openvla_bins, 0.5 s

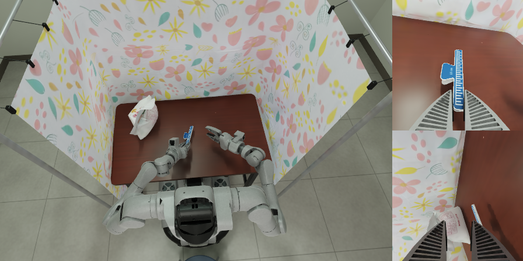R 74 4 1412, -69 -39 61, 16 74 65, 45. L -56 83 1485, 34 -29 89, 94 2 -35, 19. Camera 1386, -2 -49 -87

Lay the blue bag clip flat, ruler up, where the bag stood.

128 128 128 128 128 128 97 127 133 137 133 110 150 0
